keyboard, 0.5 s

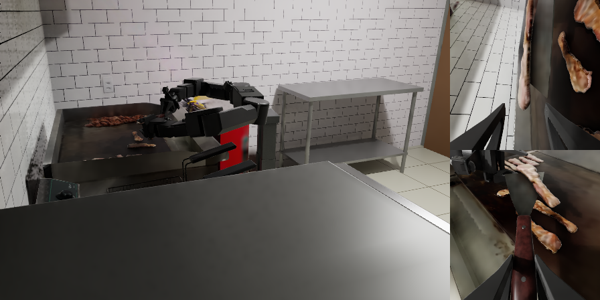R -325 539 2032, -31 48 -82, -93 1 36, 24. L -403 534 1813, -76 9 64, 17 98 6, 45. Base. Camera 995, 0 34 94, 100 0 0

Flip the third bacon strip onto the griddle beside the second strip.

R> x24 L> a3 r2 w11 x45
